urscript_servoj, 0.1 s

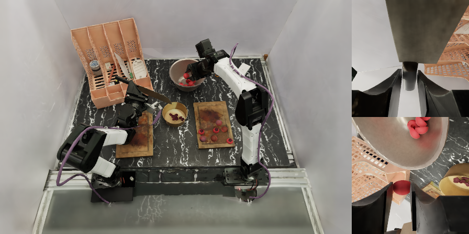R joints 23 119 112 -52 -2 93, 470 -65 182, 46 23 -86, -81 -28 -51, 26. L joints -26 84 21 65 -17 109, 379 208 228, 99 -16 5, 9 30 -95, 22. Camera -203 23 971, 48 -1 -88, -4 -100 -1
servoj([0.4038, 2.0792, 1.9549, -0.9004, -0.0402, 1.6250]) # right
rq_move(182) # right
servoj([-0.4555, 1.4640, 0.3735, 1.1335, -0.2896, 1.9005]) # left
rq_move(194) # left

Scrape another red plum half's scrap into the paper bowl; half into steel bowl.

servoj([0.3564, 2.1832, 2.0243, -0.8175, -0.0478, 1.5531]) # right
rq_move(188) # right
rq_move(255) # left
